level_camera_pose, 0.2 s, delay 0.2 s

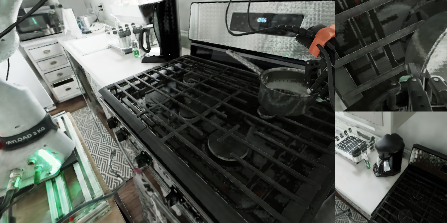R 330 270 342, -8 97 25, -26 -26 93, 7. Camera 361, -7 61 79, 99 12 0
R583567335492597525474474593007

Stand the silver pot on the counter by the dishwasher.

R582566336492597525474474593000
